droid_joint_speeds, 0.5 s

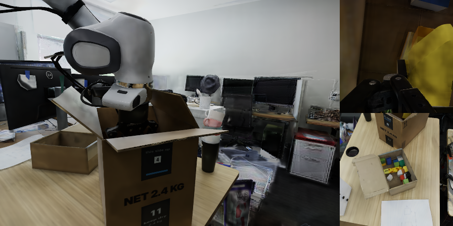R joints -23 5 -9 -134 23 138 64, 458 -242 162, 14 18 -97, 92 -38 7, 44. Camera 136 -593 382, 80 57 -20, 59 -81 5

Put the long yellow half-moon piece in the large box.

[0.00, 0.18, 0.00, 0.07, 0.30, 0.07, 0.02, 0.95]
